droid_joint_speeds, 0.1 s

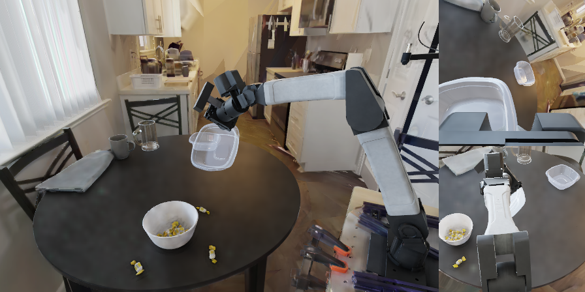R joints 0 120 108 -21 23 -37, 569 -93 284, 77 -40 -50, 6 -74 67, 16. Camera 134 573 560, 52 -75 -41, -83 -56 0

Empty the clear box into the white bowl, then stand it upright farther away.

[-0.32, 0.02, -0.10, 0.17, -0.40, 0.16, 0.84]
